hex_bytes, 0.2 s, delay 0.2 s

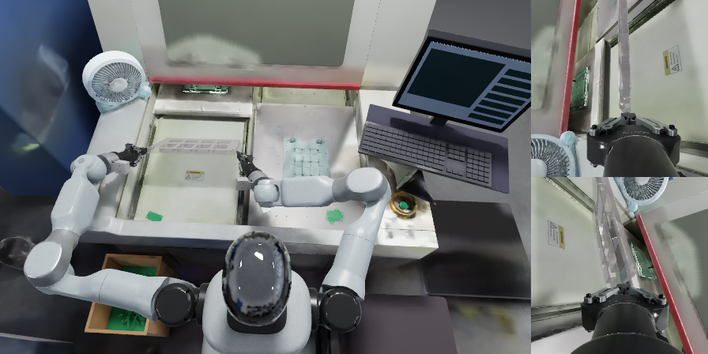R -106 1137 728, -40 37 84, 26 -83 50, 0. L -473 1132 739, 36 62 69, -3 75 -66, 0. Camera 1301, 1 88 47, 100 -1 0

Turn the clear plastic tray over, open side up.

7B268D7E38B378B8F7FFF7DC96185A6F47B67A5FFF
